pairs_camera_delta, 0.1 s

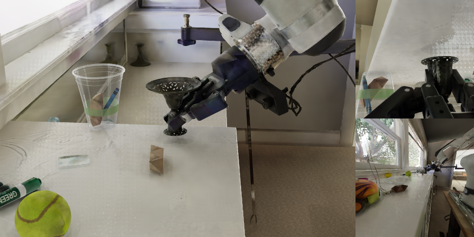R -8 2 848, -78 62 -3, 28 31 -91, 24. Camera 344, 0 -93 -36

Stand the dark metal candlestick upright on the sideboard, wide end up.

position x=-3 y=+10 z=+5 rotation rx=+0.0 ry=+0.4 rz=+1.9 grip=-24
